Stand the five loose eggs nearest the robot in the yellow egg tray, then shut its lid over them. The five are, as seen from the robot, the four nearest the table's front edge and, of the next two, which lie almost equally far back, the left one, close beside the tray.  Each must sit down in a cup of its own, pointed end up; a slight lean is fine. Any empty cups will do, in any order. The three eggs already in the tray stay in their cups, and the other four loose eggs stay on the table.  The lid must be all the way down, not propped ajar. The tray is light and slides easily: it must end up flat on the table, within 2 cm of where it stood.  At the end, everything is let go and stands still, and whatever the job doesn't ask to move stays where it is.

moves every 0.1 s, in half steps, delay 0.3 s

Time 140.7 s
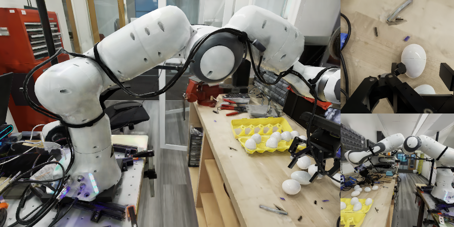C526 R606608360454586478457500590064e523514368

R488534495500502500500
R486546495
R490538495
R492532497
R496528498
R496526498
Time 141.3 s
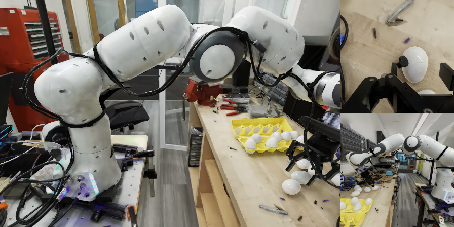C526 R603613359453586479456499590064e523513367

R498524498
R498520498498506496500
R498520498498506496500
R498520498498506496500
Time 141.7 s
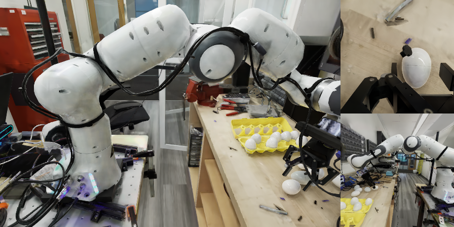C526 R602616359453586479456498590064e523513366

R498518500
R502512502
R504506502
R506504505
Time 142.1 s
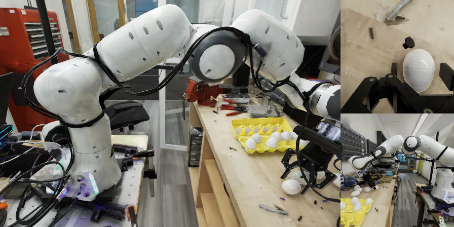C526 R601619358453586479457498590064e523513366

R506502503
R506502503
R504502502
hold
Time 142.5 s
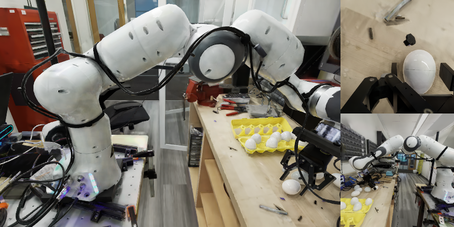C526 R601619358454586479457499590064e523513366

hold
hold
hold
R500500502500500500466
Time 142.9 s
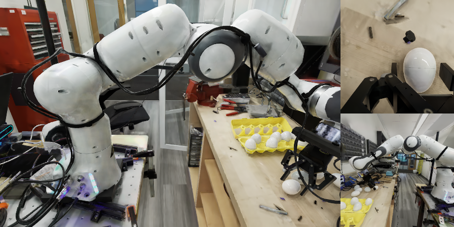C526 R602619358454587479458500591064e523513366

R500500502500500500466
R500500502500500500469
R500500502500500500479
R500500502500500502485
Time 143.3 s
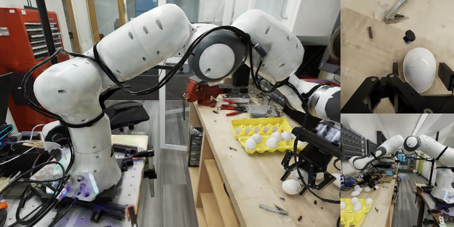C526 R602619358454587479459500591051e523513366

R500500502500500502485
R500500502500500502485
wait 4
R500478502
R502454504
R501438508501504490490
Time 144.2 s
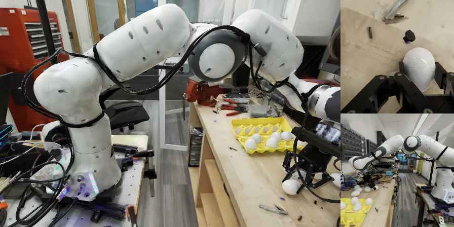C526 R601619358454586479458500591044e523512366

R501426514500508482490
R492426521497514470490
R483432529496518461490
R470440537496522457490
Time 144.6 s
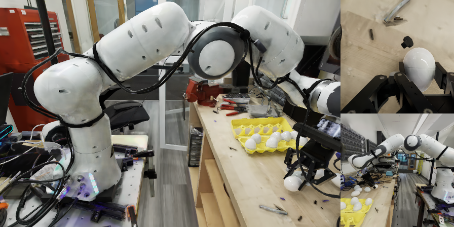C526 R604612360458588480461503592044e521506366

R458446544496524455490
R451452554496524453490
R448456561494522453490
R445460569494522453490
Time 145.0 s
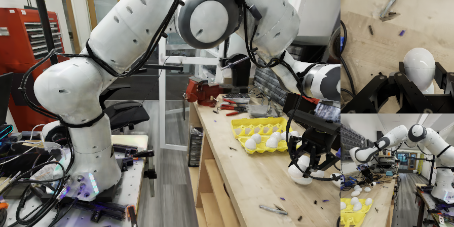C526 R606604365476595481473512596044e513490367

R447462573492522453490
R449468576490520453490
R450470580491520451490
R452476584491520451490
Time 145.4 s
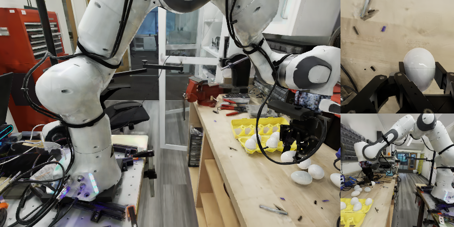C526 R602599376495598481490518598044e503477371

R454478586493520451490
R456484588493518451490
R460486589495518451490
R462490589495518451490
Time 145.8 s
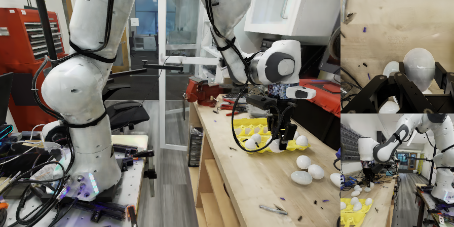C526 R598597388514596476506524597044e494470376

R464494589497518451490
R468498585497518451490
R470502582497516451490
R475506574497516451490
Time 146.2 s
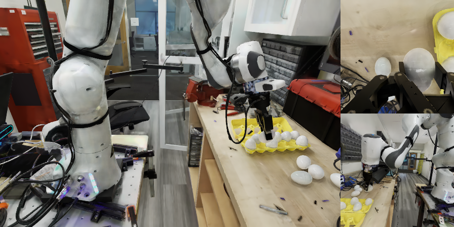C526 R594596402536587467526524593044e488467384

R478510564494518453490
R485518555494518453490
R489524551494518453490
R494530542492518453490
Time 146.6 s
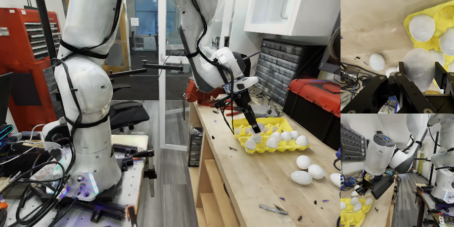C526 R590596411550577461540518590044e485467391

R500532538492518453490
R507534533492516455490
R512534527492514457490
R514530523493508465490
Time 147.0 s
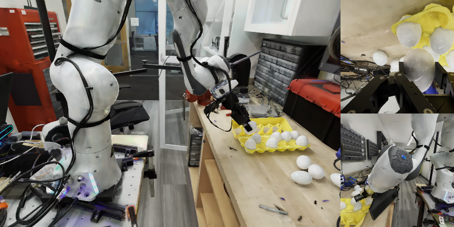C526 R587598416561563451556510582044e484470399

R516530520494502477490
R514528519497496488490
R515528515496494496490
R511526515496492498490
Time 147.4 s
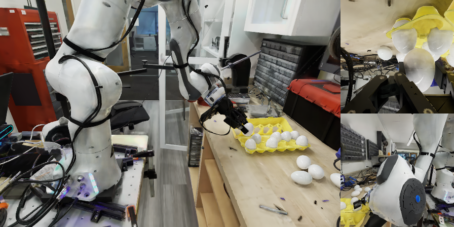C526 R587602418566549444564501577044e485476407

R508522517496492500490
R506518517498492500490
R504516518498492500490
R504514516498492500490
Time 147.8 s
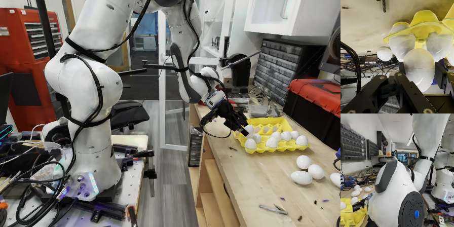C526 R588604417567548443565500576044e486478410

R504514516498492500490
R504514516498492500490
R502514516498494500490
R501512514
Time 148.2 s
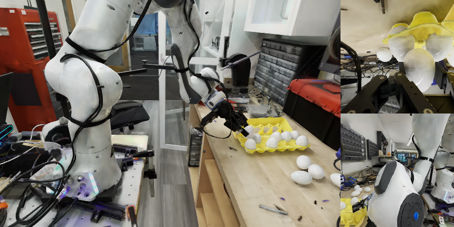C526 R589604418567548443565500576044e486479410

R499508510
R499502506
hold
hold
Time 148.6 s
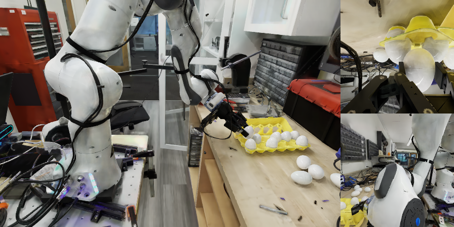C526 R589606419569547444563501578044e487480411

hold
hold
hold
hold
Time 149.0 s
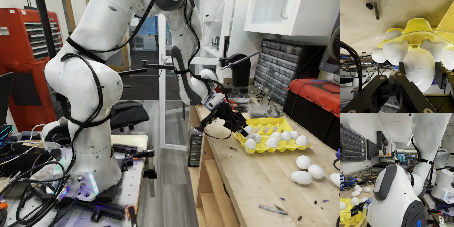C526 R589606420569547445563500578044e487481411

hold
hold
hold
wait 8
R496500498
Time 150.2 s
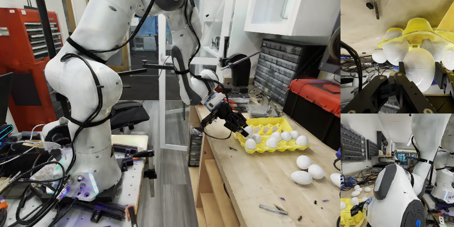C526 R589606420569547445563500578044e487480411

R496502498
R496512500
R498522500
R500528502
R502532502
R504536504
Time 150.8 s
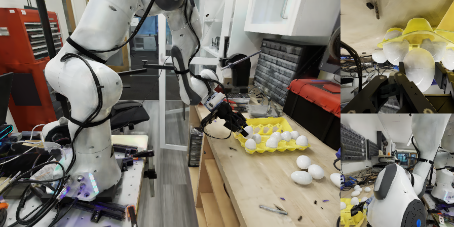C526 R589606420569547445563501578044e487481411

R506536505
R508536505
R509534507
R511532507
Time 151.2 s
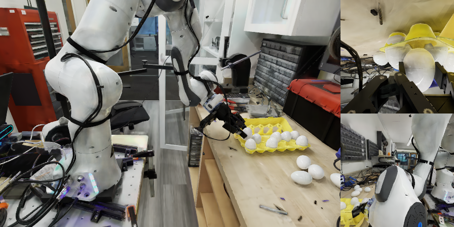C526 R587608419568548444563501578044e488481412

R513526509
R515522509
R515520509
R515518509
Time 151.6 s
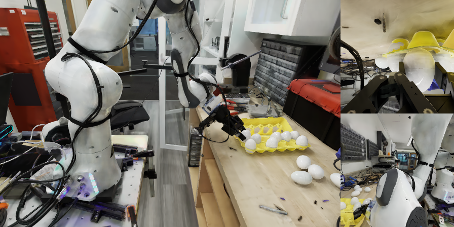C526 R587611419568548444563502578044e488483413

R513518507
R510514505
R506508503
R504502502
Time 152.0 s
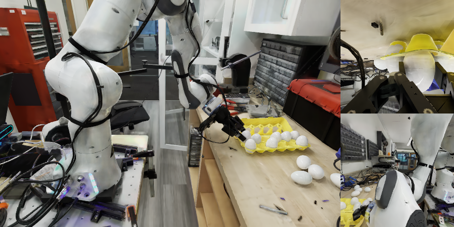C526 R588612420568547444563501578044e489484413

hold
R500496498
R498496498
R498496498
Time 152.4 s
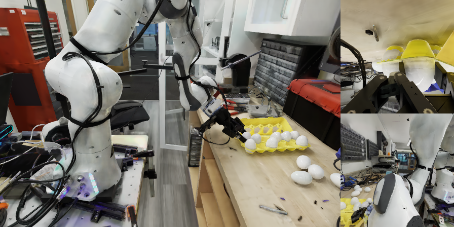C526 R589614421569547444563500578044e490486414

R498496498
R498496498
R496496498
R496496500
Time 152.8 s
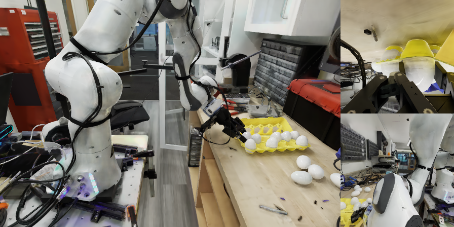C526 R589613420569547445563500578044e490485414

R496496500
R496496500
R496496500
R496496500
R496496500
R496496500
R496498500
R496498500
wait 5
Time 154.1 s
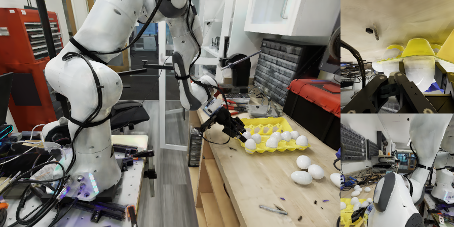C526 R588613420569547445563500578044e489485414

hold
R502500498500498500514
R502500498500498500509
R502500500500500500509
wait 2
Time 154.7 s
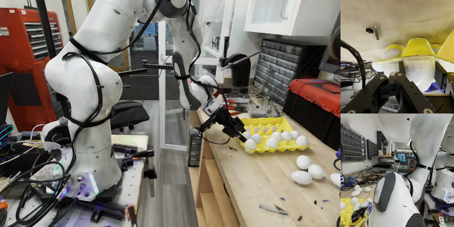C526 R589613420569547445562500578052e489485414

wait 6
R493478507
R489454515
R488434525495498508500
R485420527489496515500
R491420531479492526500
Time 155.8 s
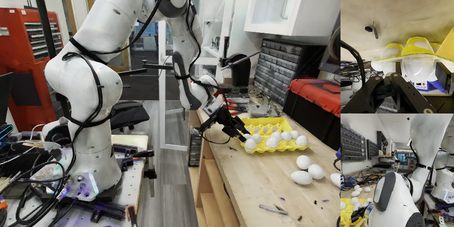C526 R589610422569547446561500579053e488483413

R497424534473490532500
R508436543470488537534
R519448552468488539534
R531466559468488539531
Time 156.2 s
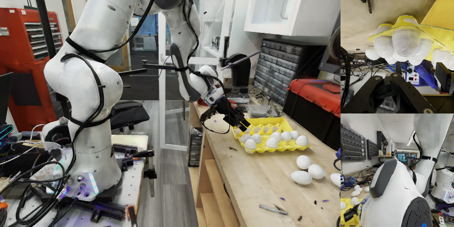C526 R589600427567550446557512581053e485479411

R538480564468488541522
R546500567468490541513
R554518567468490541500
R556540568466490541500
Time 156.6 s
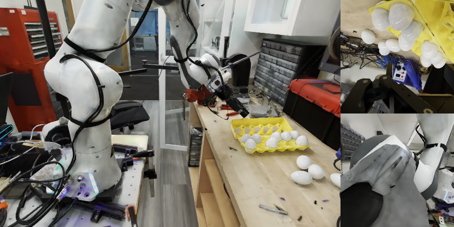C526 R591591436562555444545534583084e485478411

R556554566466490541500
R553566557466490543500
R548570549470492541500
R537562534477496530500
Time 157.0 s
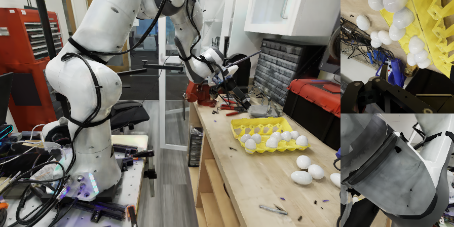C526 R598590446557557440528555579088e489486415

R530560521479498528500
R523556512481498526500
R519554510483500527500
R516546505488502523500
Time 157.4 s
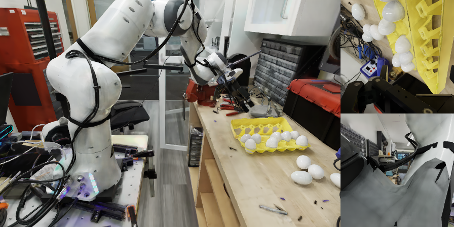C526 R603596453552557436512570571088e495500420

R512544501488502521500
R509542495488502519500
R507542491488502519500
R505542490490502519500
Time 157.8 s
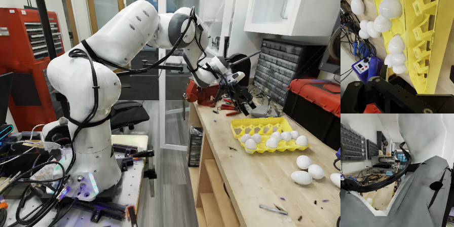C526 R605600454549556434503575566088e497507422

R505542488490502519500
R503538490492504517500
R501532490495506512500
R497528492499508508500
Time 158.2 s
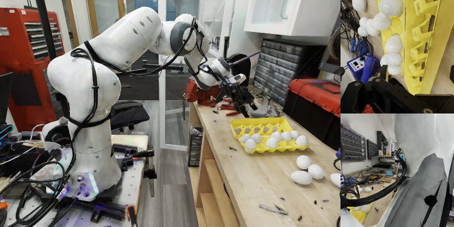C526 R607603454547556431494579561088e499513423

R495524491499508506500
R495522491501508506500
R493522489501510506500
R497520492502508504500
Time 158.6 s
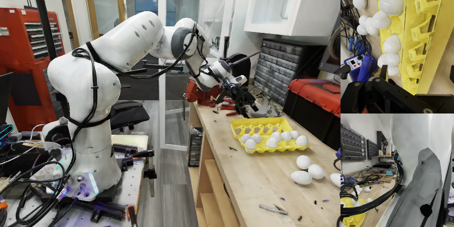C526 R608604454546555431492580559088e500516423

R500514496
R502506500
hold
R500496502
